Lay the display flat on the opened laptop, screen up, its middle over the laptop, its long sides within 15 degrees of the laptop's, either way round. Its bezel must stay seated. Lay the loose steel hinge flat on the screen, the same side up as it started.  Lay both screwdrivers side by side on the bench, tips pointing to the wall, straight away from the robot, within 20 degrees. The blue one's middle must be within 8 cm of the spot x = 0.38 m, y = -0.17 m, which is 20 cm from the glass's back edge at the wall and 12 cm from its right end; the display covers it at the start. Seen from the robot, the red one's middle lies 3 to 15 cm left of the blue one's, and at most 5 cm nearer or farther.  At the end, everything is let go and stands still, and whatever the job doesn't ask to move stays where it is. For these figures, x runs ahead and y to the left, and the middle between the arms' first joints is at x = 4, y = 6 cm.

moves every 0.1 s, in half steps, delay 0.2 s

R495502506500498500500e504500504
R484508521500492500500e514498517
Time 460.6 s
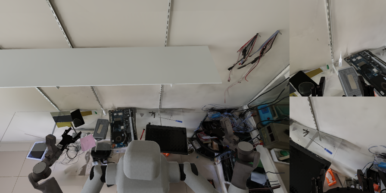C556 R604735343467560573591500541070e609736229 L387733338536524590593500463071e404751216

R466514543502482502500e529494535
R446522561502474502500e541492552
R429532574500468502500e550488571
R408540580498462502500e552484587
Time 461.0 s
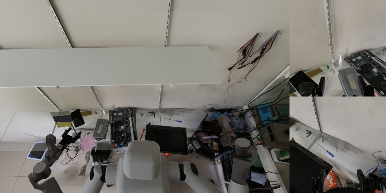C556 R600737349461559571587500549070e613735233 L387733338536524590593500463071e404751216

R392548582498460504500e551478601
R374556579498458502500e546474611
R365568570494458499500e537468622
R358576557492458499500e526464627
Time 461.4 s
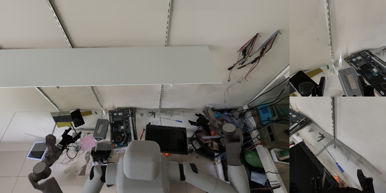C556 R581745366443558558572501570070e622731251 L387733338536524590593500463071e404751216

R362584541492462497500e514462628
R369590526491464493500e503460625
R378596511489468491500e491460620
R394596500489472491500e482458611
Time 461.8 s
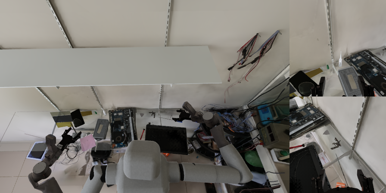C556 R553760377430561539550502587070e627724276 L387733338536524590593500463071e404751216

R416586494493476489500e475458596
R436574492495480487500e472464582
R453564490495484489500e474472566
R469548491497488492500e477480548
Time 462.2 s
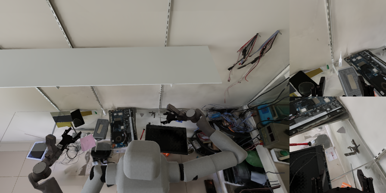C556 R533778378429567522533505594070e624716297 L387733338536524590593500463071e404751216

R484530495499494494500e485488527
R494510499e495494512
hold
hold
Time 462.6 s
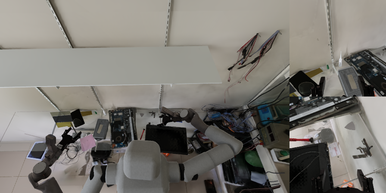C556 R527786376431571516527505596070e620713306 L387733338536524590593500463071e404751216

hold
hold
R500504500500500500460
R500506500500500500460
R498508498498500500460
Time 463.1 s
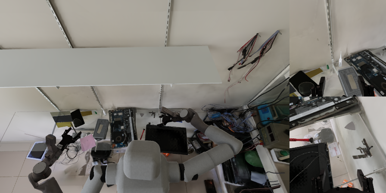C556 R527786377431571516527505596064e620712306 L387733338536524590593500463071e404751216

R498510498498500500462
R498510498500500500474
R500508498500500500491
R500508496
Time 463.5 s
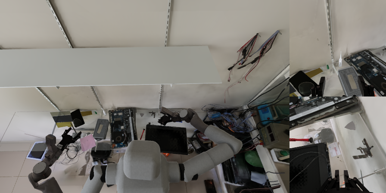C556 R527787377431571516527505596005e620712306 L387733338536524590593500463071e404751216

R500508496
R500510496
R500510498
R498510498
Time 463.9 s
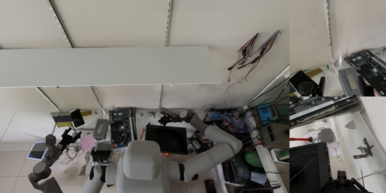C556 R527788377431571516527505596000e620713307 L387733338536524590593500463071e404751216

R500508498
R500508498
R500510498
R500510498
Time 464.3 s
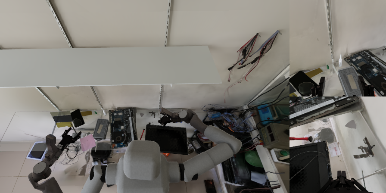C556 R527789376431571516527505596000e619713307 L387733338536524590593500463071e404751216

R500510498
R500510498
R502510498
R502508498
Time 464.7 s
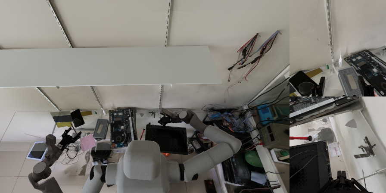C556 R527790376431571516527505596000e619713307 L387733338536524590593500463071e404751216

R500508498
R500510498
R500512498
R502512500
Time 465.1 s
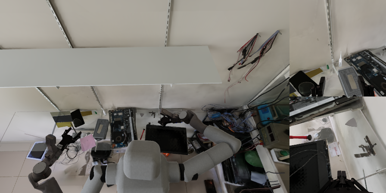C556 R527791376431571516527505596000e619713308 L387733338536524590593500463071e404751216

R500508498
R500508498
R500508498
R500510498
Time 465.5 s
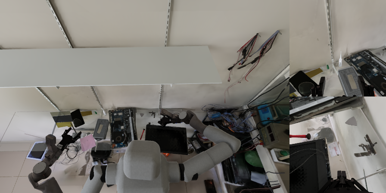C556 R527793376431571516527505596000e619714308 L387733338536524590593500463071e404751216

R502510498
R500510498
R500508498
R500508498
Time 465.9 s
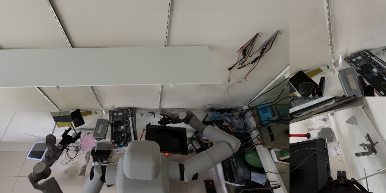C556 R527794376431571516527505596000e619714308 L387733338536524590593500463071e404751216

R502510498
R502510498
R500510498
R500512498
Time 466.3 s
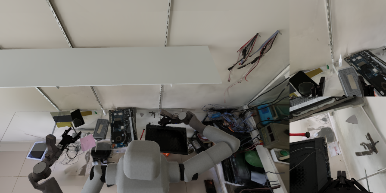C556 R527795376431571516527505596000e619714309 L387733338536524590593500463071e404751216

R502512498
R500500500500500500500
hold
hold
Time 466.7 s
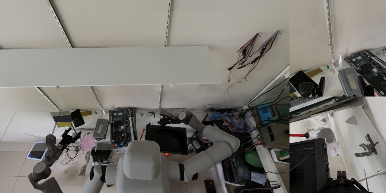C556 R526795377430570516527504596000e618714309 L387733338536524590593500463071e404751216

hold
R500498498
R500494498
R499494486
R496496476
R497498472
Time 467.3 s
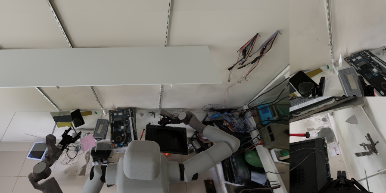C556 R526795377431570516527505596000e618714309 L387733338536524590593500463071e404751216

R497500472
R497500470
R497500468
R498500480
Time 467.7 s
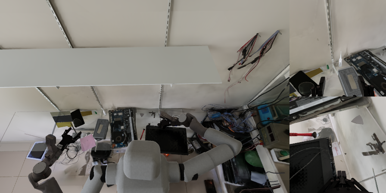C556 R526794371431570516527504596000e621715305 L387733338536524590593500463071e404751216

R498500480
R498500474
R497500466
R498500480
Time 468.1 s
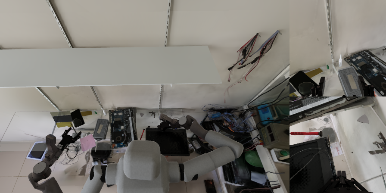C556 R525794367431570516527504596000e622716302 L387733338536524590593500463071e404751216

R498480500
R501458514
R501418514502500502540
R501394510504500500540
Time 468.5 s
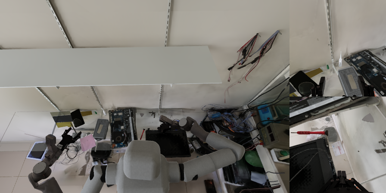C556 R525792364431571515527506596000e623716299 L387733338536524590593500463071e404751216

R497426508506500501540
R495470506504500502540
R500496500500500502528
R500498500500500500514
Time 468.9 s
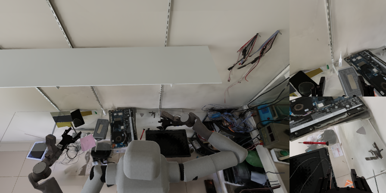C556 R525778365431570516527504596049e624714296 L387733338536524590593500463071e404751216

hold
hold
hold
hold
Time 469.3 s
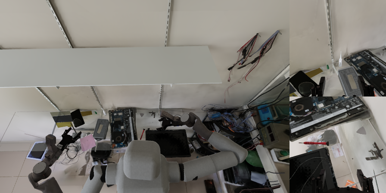C556 R525778365431570516527505596069e624715295 L387733338536524590593500463071e404751216

R510494505499504508500
R520488506499508516500
R527488509496510520500
R524492504497508516500
R530490501494512522500
R535482495493514531500
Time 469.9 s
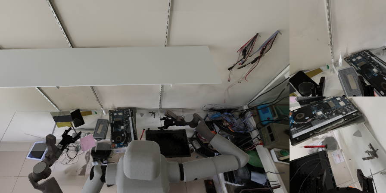C556 R528775366424563519530508595069e626718289 L387733338536524590593500463071e404751216

R533488489493514530500
R524494482494512524500
R516494475492508521500
R512496481495504516500
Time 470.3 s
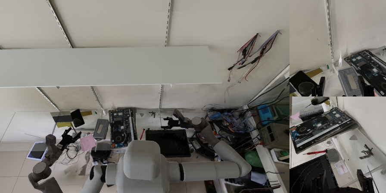C556 R534771365415548524535517592069e627723280 L387733338536524590593500463071e404751216

R508498481495504514500
R508496475495506516500
R509496469494506518500
R507494470494506520500
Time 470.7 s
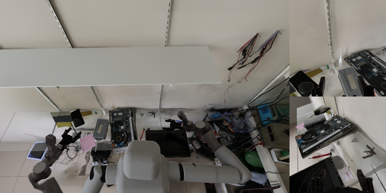C556 R536769361411538526536524590069e627727272 L387733338536524590593500463071e404751216

R504498480495504512500
R504500480497504512500
R504496474497504516500
R507496469494506518500
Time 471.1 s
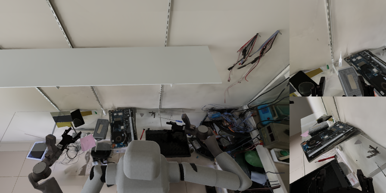C556 R538768357409529528537530588069e626731264 L387733338536524590593500463071e404751216

R505494468494506518500
R502498478495504512500
R504498480495502512500
R504494474495504516500
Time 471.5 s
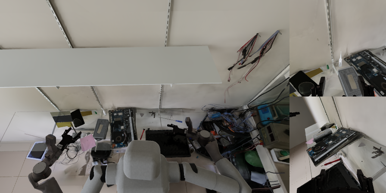C556 R539766352407520531536536586069e624733256 L387733338536524590593500463071e404751216

R505496470494506518500
R503496468494506518500
R502498478497504512500
R504498478497504512500e481518466
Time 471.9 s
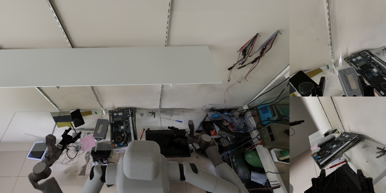C556 R540765348406512533534542584069e622735251 L387733338536524590593500463071e404751216

R504494474495504516500e476520458
R505492472494506518500
R505492472496506518500
R502496478497504512500
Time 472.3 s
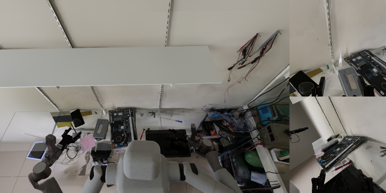C556 R541763342407502536532548582069e618738243 L387733338536524590593500463071e404751216

R502498478495506512500
R501494472496506518500e470512459
R503496470494506520500e464514456
R503494472496508518500
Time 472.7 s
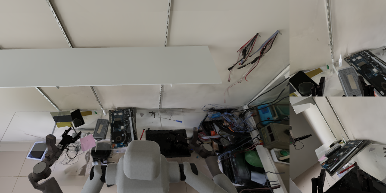C556 R542762338408494539531552580069e614739236 L387733338536524590593500463071e404751216

R499496472496508520500
R497500470494508522500
R495502469494510522500
R496500476495508516500e465506467
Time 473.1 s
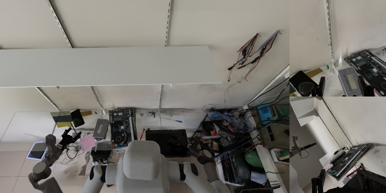C556 R542761332412483544527558577069e607741229 L387733338536524590593500463071e404751216

R494502477495508516500e463508468
R490504475496510520500
R488506473496510522500
R492506479495508516500
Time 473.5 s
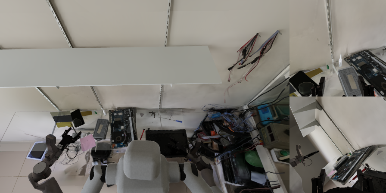C556 R541761327418473550524563573069e601741222 L387733338536524590593500463071e404751216

R492508481493508515500
R488506477492510517500
R486508475492512521500
R490506483495508514500
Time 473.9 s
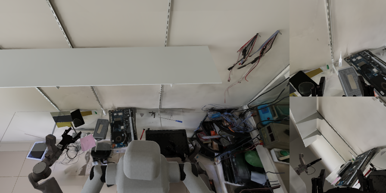C556 R539762323425465556521568570069e595741218 L387733338536524590593500463071e404751216

R489508485493508513500
R486510481490512517500
R484512476488514519500
R484512476486512519500
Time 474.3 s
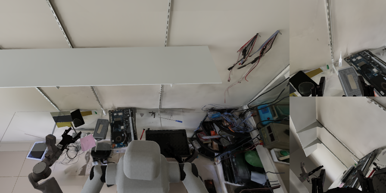C556 R537763319433460563518573566069e589740214 L387733338536524590593500463071e404751216

R486510475484512519500
R486510475484514517500
R488510473483514514500
R490510473483512514500e487460487
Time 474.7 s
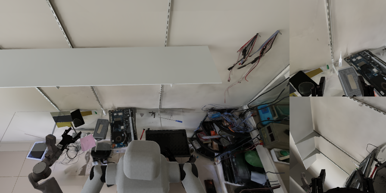C556 R534765315445458572514581557069e583737210 L387733338536524590593500463071e404751216

R490508473483512514500e495460491
R492506479487506509500
R494510481485508509500
R496512480483510510500
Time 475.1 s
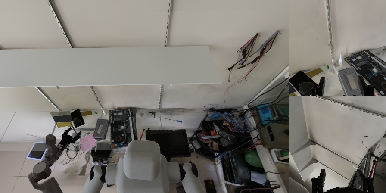C556 R533766311455462580511587548069e579731207 L387733338536524590593500463071e404751216

R494514475481510512500e525474508
R498512482487508509500e552488519
R490514483487500509500
R495518487487502507500
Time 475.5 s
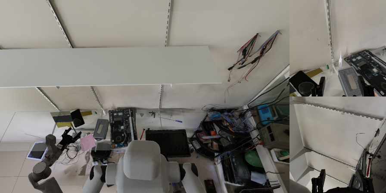C556 R533768307464468587509592538069e580726207 L387733338536524590593500463071e404751216

R495518486487502507500
R497518488487504507500e531502515
R495516487489502505500
R495514489491502505500
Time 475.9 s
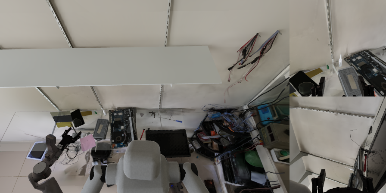C556 R532772304468474591504596529069e588725210 L387733338536524590593500463071e404751216

R499508494494502503500e529508517
R498508496494502503500e538512524
R492508495494498503500
R496510496494500503500
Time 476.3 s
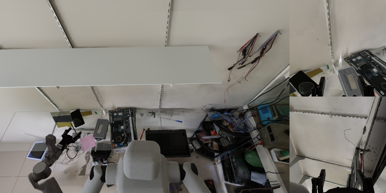C556 R532774303471478593502597523069e592726212 L387733338536524590593500463071e404751216

R498508496496502504500e526514519
R499508494496500504500e534518525
R495506493496498504500
R496508496
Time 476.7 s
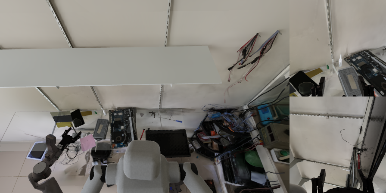C556 R532776303472481594501598520069e596728215 L387733338536524590593500463071e404751216

R498508496496500502500e524516522
R500508496496502504500e531518529
R494504495496498504500
R496506496
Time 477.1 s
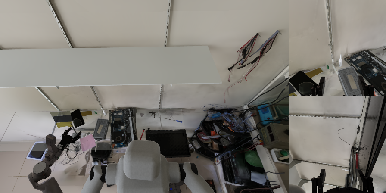C556 R532778302473483595499599517069e600730218 L387733338536524590593500463071e404751216

R498506496496500502500
R498506496496502504500e520516522
R498506496496502504500e524520526
R492504495496498504500
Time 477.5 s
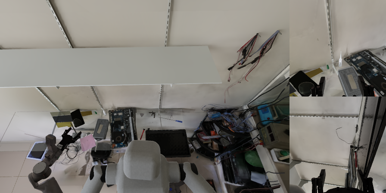C556 R532779301474485595498599515069e602732221 L387733338536524590593500463071e404751216

R496506496
R500504498
Re509506511
Re509506509
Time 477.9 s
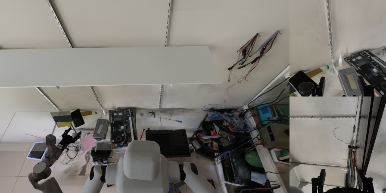C556 R531780301474487596497599512069e605734224 L387733338536524590593500463071e404751216

R496498498
hold
hold
hold
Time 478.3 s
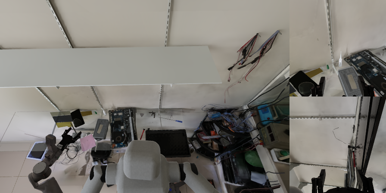C556 R531780301474488596497599512069e605735224 L387733338536524590593500463071e404751216

hold
R498512498496502500490
R498524496492504497490
R498530496490504497493
R496530496492504499500e496516500
R498524498494504499500e498518502
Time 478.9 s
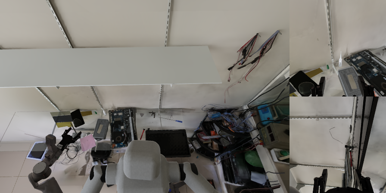C556 R531783300475491596498600508060e605735224 L387733338536524590593500463071e404751216

R496524502494504497493
R495528506492504497493
R495524506492504499495
R495512516
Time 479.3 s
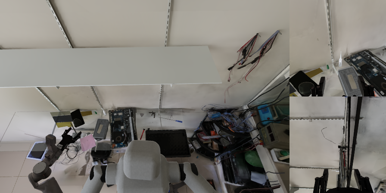C556 R531789300478497597499600503055e604738224 L387733338536524590593500463071e404751216

R494502526
R496496522
R496496520
R496500524
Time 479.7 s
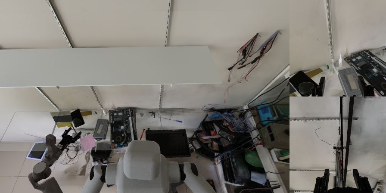C556 R529791303479500598500600500052e602740223 L387733338536524590593500463071e404751216

R496496522
R496496520
R496498520
R496496520
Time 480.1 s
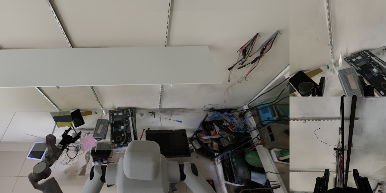C556 R529791307479500598500600500052e602742224 L387733338536524590593500463071e404751216

R497496514
R499498508502500500460
R500498504500500500460
R500500502500500500461
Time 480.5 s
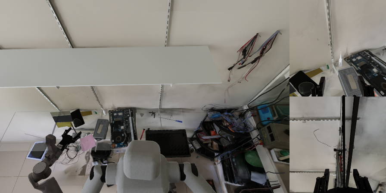C556 R528791309479500598500600500046e602744225 L387733338536524590593500463071e404751216

R500496502502500500480
R500496502502500500486
R500496502502500500486
R500496502502500500486
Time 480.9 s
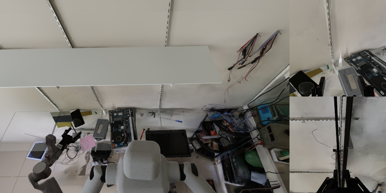C556 R528791310479501598500600499015e602744225 L387733338536524590593500463071e404751216

R500480502506500501490
R500466502508500501490
R500460500510500503490
R500460498510500503490
R500476500506500501490
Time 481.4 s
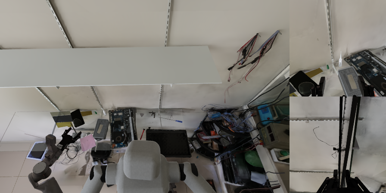C556 R528787310479497598499600503015e603743225 L387733338536524590593500463071e404751216

R500488500
R500496500
R500496500
hold
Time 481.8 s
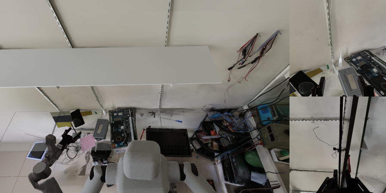C556 R528784310479493598498600506015e603742225 L387733338536524590593500463071e404751216

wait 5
R498500504502494500490
R495502508504488500490
R493502511504482498490
R493504513506478499490
R490504519508470499490
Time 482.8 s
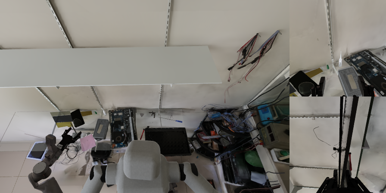C556 R527783310475492596498600508015e605742227 L387733338536524590593500463071e404751216

R488504523508466497490
R486502525508464497490
R486498525508462499490
R485496527508462497490
